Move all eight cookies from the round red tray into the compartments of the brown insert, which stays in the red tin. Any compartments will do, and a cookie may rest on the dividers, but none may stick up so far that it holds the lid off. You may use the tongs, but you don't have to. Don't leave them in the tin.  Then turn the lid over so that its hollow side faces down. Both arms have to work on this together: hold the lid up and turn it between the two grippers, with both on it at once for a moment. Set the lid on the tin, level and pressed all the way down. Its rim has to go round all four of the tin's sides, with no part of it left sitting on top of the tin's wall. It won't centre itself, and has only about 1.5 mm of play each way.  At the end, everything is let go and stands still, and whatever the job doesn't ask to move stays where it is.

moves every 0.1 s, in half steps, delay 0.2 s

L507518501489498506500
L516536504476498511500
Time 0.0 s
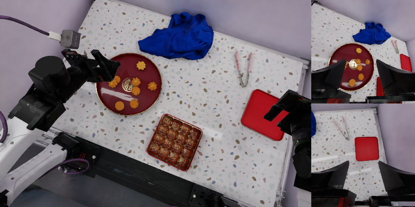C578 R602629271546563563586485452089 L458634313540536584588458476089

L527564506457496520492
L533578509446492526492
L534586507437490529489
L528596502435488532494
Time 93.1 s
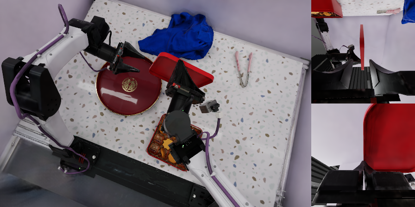C578 R518614306532498595476597510002 L486641313589535471532499595049

R500504500
R500504500
hold
hold
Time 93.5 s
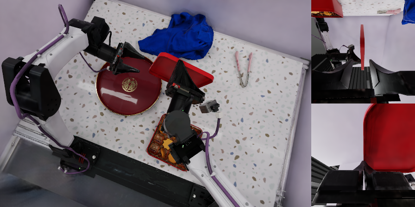C578 R518615306532498595477597510002 L486641313589535470532499595049

hold
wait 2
L520506496
L539512496501504501500
L553516492503504500490
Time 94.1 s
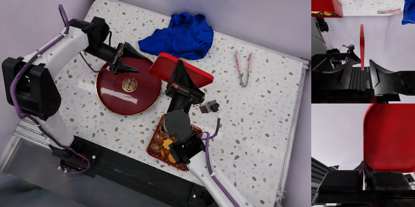C578 R518615306532498595477597510002 L486642313589535470532500595049

L563512490507504498490
L552512494507502498489
L540504501508498500500
L524490509511498497491
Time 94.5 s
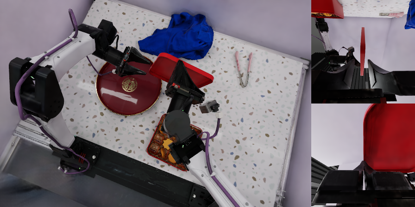C578 R518615306532498595477597510002 L492646310588536467534504594039

L513486509513498498494
L507482507513498498489
L506482503513500498492
L506482503513500498494
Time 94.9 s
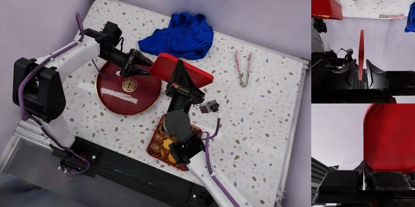C578 R518615306532498595477597510002 L495647310588536468533505594029

L504482501513500498500
L506482500513500498500
L504484498510500498500
L503486497508500500477
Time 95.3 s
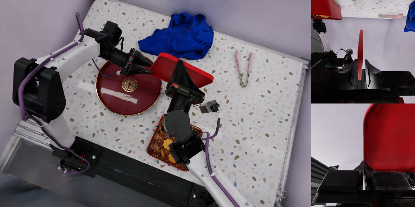C578 R518615306532498595477597510002 L496647311588536469532504595023

L500492500503500500477
L499500501501500501486
L499502501500500500486
L499502501500500500486
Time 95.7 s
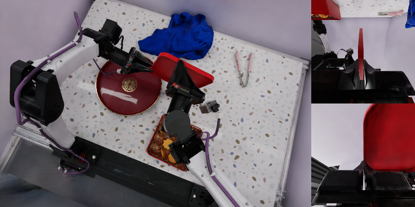C578 R518615306533498594477597510002 L496645310588536470533500595014

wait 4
R500502500499498499531 L499500501
R499502501499498499531 L499500501
R492502479499498499526
R488502457
R480508424497498494500 L500496500
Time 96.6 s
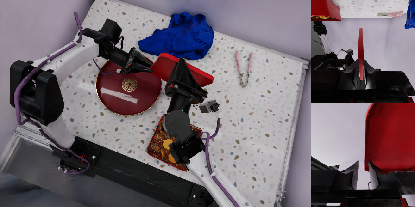C578 R518615306532498595476597510031 L496646311588537470532500595014

R481508400495498487500 L500496500
R492512397492494468500 L500496500
R502516404488488451500 L501496501
R507528413483484438500 L505494494508504494490
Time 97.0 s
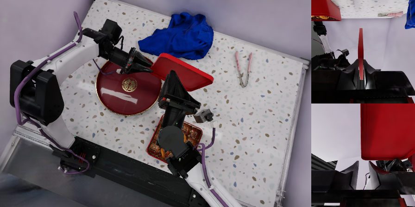C578 R510616295524499597479598506032 L496646310588537470533499595014

R502536415480478430500 L508494486517506491490
R491544415477474424500 L516494468535512483490
R485556416476470420500 L522494452552516480490
R484562417474470416500 L530490435567522472490
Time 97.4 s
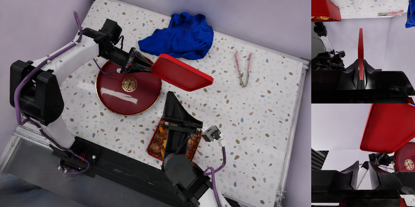C578 R510617281514499599502600501032 L496646310588537470534496594014

R485570416473470415500 L533482432578522466490
R488574416471470413500 L531486436585522461490
R490578414472470412500 L529496439586520460490
R494580415472470412500 L527504441586518457490
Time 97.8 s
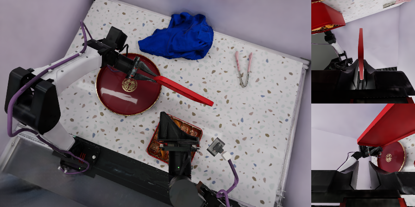C578 R506621267498505600534594496032 L500647300588535469542471586014

R495574414474470413500 L527508441587518456490
R500562415475470415500 L526510440587516453490
R502550415478472417500 L526510440590514450490
R508548418480474419500 L523514440590512447490
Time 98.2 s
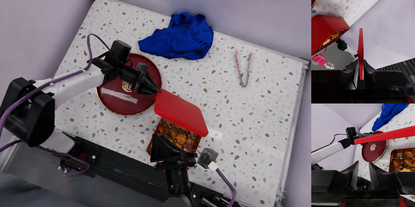C578 R502630252483521596567574496032 L503650288590530469543438566014

R512552419481474417500 L522516438590512444490
R518556421484476414500 L522518441590510441490
R522554423487478414500 L519522441590510438490
R525546428488480421500 L517534458572504449490
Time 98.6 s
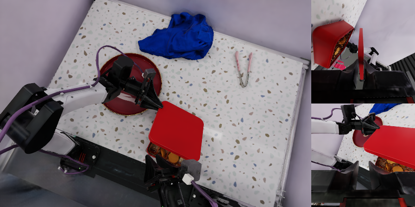C578 R498636238473539588588548506032 L505656276592521468533413538014

R527538438490482428500 L515546475554500460490
R531528458495490444500 L510542495536494473490
R529518469497494456500 L509536505527492479490
R526510486500498473500 L506522508521490484490
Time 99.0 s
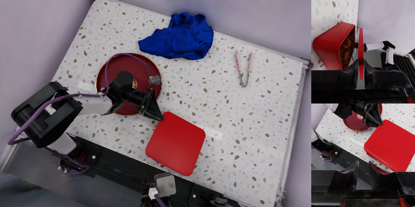C578 R497643225476555580597515519032 L507663267593512465517402511014

R521500498502502483500 L505518507517490488490
R517496505504504493500 L503510506512490492490
R512494505504504496500 L503506503511492494490
R507492507506504497500 L503504503508492494490
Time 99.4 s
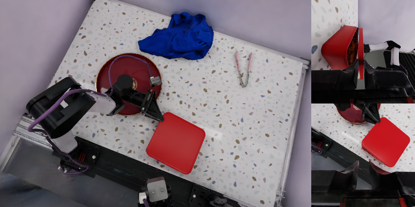C578 R499645221481560577597502523032 L507667268594509466511401505014

R507492507506506497500 L503504503507492495490
R506492508504504498500 L503506503507492495490
R505494507506504500500 L503506503506492497490
R505496507506502500500 L501506501504492498490
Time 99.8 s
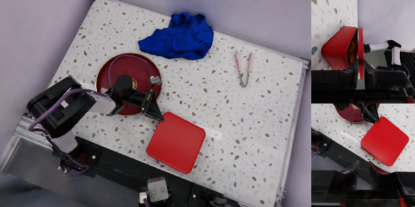C578 R500645221482561577598501522032 L507667268594508467510401503014

R505496507506502500500 L501502501503494497490
R503496506 L502500504
R502496504 L502498504
hold
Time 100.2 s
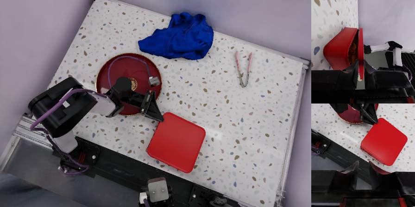C578 R500645221483560578598500521032 L508668268595508469509400501014

hold
hold
hold
hold
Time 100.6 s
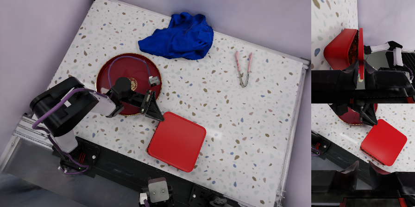C578 R500644222483559579598500521032 L508668268595507470508400500014

hold
L501504501
L503508503
L506512505
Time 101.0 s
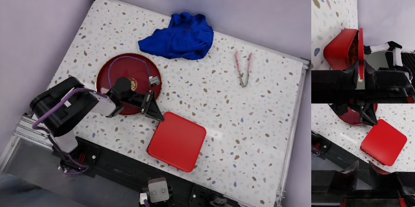C578 R500644222483559579598500521032 L508668268595507470508400501014

L507516507501502499490
L509512508
L510506510505502494490
L509500508505502494490
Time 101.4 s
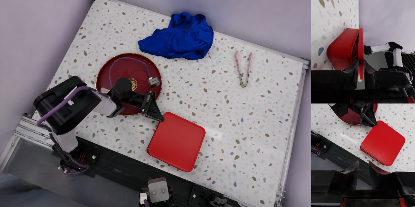C578 R500644222483559579598500521032 L508671268595508470510400503014

L507496507505502494490
L506494505504502496490
L504494504504502496490
L504494504
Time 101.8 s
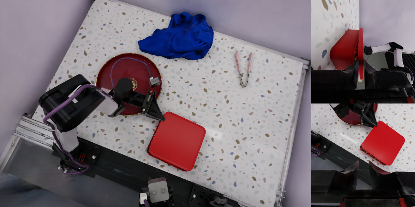C578 R500644222483559579598500521032 L508672269595508470509400502014

L504494504
L503496503
hold
hold
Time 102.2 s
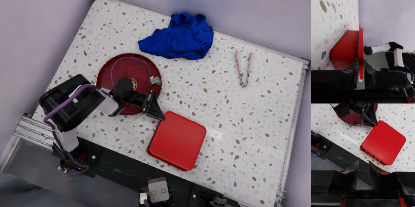C578 R500644222483559579598500521032 L509671270595507470507400501014

hold
hold
hold
hold
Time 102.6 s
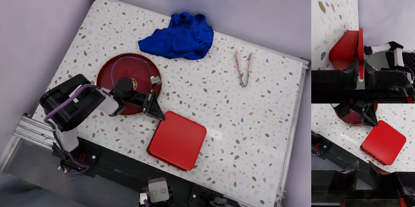C578 R500644222483559579598500521032 L509671269595507470507400500014

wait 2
L500500497
L500500494
L498502493
L495502490
L495504487500498500490
L495506485
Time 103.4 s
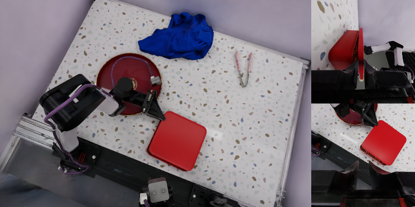C578 R500644222483559579598500521032 L509671269595506469506400500014

L494506483
L495508485500496503490
L497508489
L497506492503496503490
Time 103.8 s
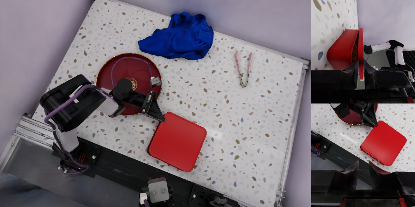C578 R500644222483559579598500521032 L509671268595505469505400499014

L498504493504496501490
L497504494504496501490
L497504494504496501490
L498502496504494501490
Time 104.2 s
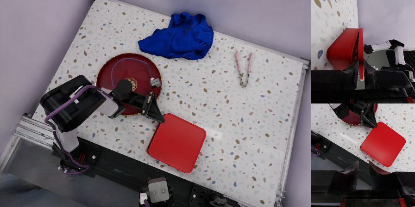C578 R500644222483559579598500521032 L508671267595506469506400499014

L498502496504494501490
L498502496
hold
L501494499
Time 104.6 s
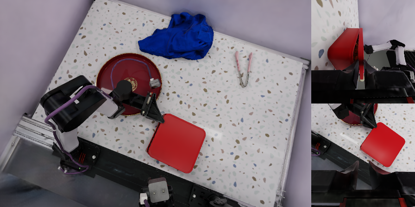C578 R500644222483559579598500521032 L508672267595506469506400499014

L501492499
L500492500
L499496501
L499500501
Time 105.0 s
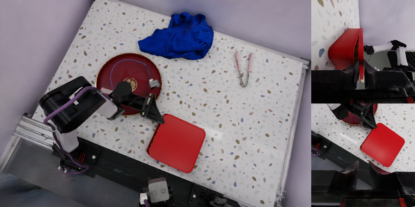C578 R500644222483559579598500521032 L508672266595507471506400497014

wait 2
L497502503496502502490
L496502504497504503490
L494502503499506501490
L493500502499508501490
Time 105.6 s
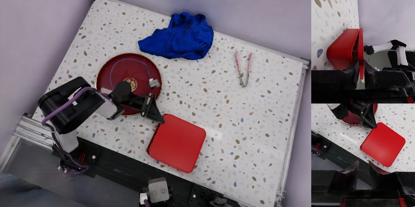C578 R500644222483559579598500521032 L508671266595507471506400496014

L493496505501508499490
L492494506501510499490
L489494506500510500490
L489494506500510500490
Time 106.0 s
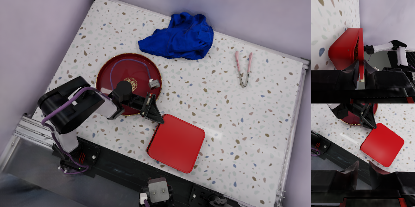C578 R500644222483559579598500521032 L508672266595508470507400497014

L492494503499508499490
L493496502499508499490
L494496500500508497490
L496496502500508497490
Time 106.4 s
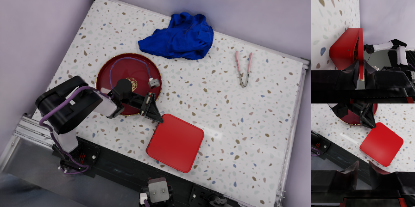C578 R500644222483559579598500521032 L507672267595508469508400497014

L496496502500508497490
L496498502
hold
L497504500
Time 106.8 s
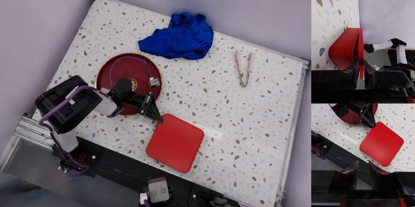C578 R500644222483559579598500521032 L507671267594507467507400496014

L499506499
L499506499
L500506500
L501506501
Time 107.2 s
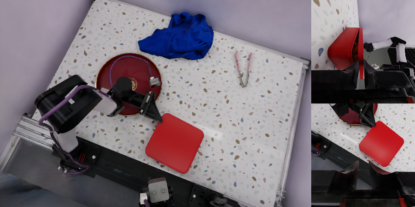C578 R500644222483559579598500521032 L506671267593507465506400496014

L501506501
L503506503497496503490
L506506503
L507506504
L509506505497496503490
L507506504497496503490
L506504503497496503490
L506502503
